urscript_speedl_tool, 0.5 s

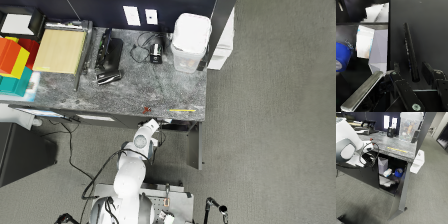R -132 1192 237, 4 88 47, -100 0 8, 39. Camera 1039, 0 97 25, 100 0 0

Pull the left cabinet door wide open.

speedl(in_tool([-0.001, 0.001, -0.001, 0.00, 0.00, 0.00]), a=5)
rq_move(135)
